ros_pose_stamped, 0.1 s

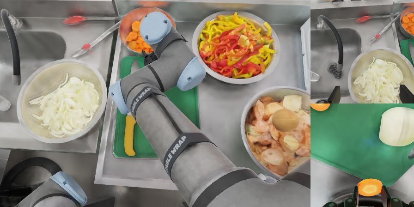R 575 -159 97, 21 -31 -93, 83 56 0, 37. L 372 334 417, 48 -1 -88, -3 -100 0, 88. Camera 171 -107 808, 33 6 -94, 8 -100 -4
right_pose: {position: {x: 0.5751, y: -0.1593, z: 0.0973}, orientation: {x: 0.461, y: 0.866, z: -0.090, w: 0.169}}
right_gripper: {position: 0.0373}
left_pose: {position: {x: 0.3722, y: 0.3339, z: 0.4171}, orientation: {x: 0.969, y: -0.013, z: 0.246, w: 0.002}}
left_gripper: {position: 0.0875}

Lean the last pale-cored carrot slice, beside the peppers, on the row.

right_pose: {position: {x: 0.5696, y: -0.1585, z: 0.0959}, orientation: {x: 0.471, y: 0.862, z: -0.087, w: 0.164}}
right_gripper: {position: 0.0216}
left_gripper: {position: 0.0876}
